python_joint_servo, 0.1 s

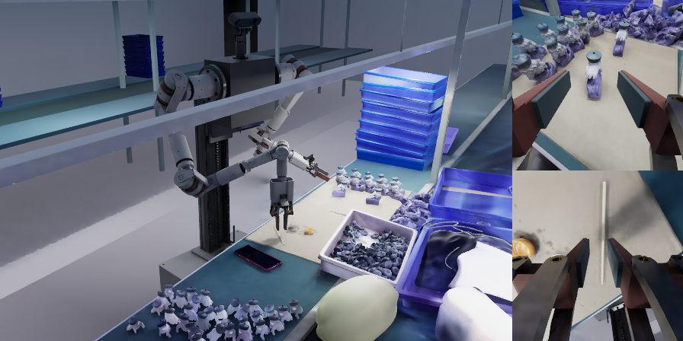R joints 141 -74 -129 -86 45 116 74, 500 -215 48, 1 0 -100, -54 -84 0, 22. L joints -60 -105 156 -107 96 100 -79, 377 223 101, 65 57 -50, 66 -75 0, 54. Torso joints 614. Base. Camera 1629 -1482 892, -66 66 -34, 71 71 0
right.servo_j([2.464, -1.285, -2.259, -1.508, 0.777, 2.032, 1.293])
right.gripper.move(0.022)
left.servo_j([-1.044, -1.834, 2.727, -1.875, 1.673, 1.749, -1.374])
left.gripper.move(0.054)
torso.move(0.614)
base.move(0.000, 0.000, 0.000)

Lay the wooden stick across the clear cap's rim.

right.servo_j([2.459, -1.277, -2.257, -1.516, 0.779, 2.033, 1.292])
right.gripper.move(0.023)
left.gripper.move(0.055)
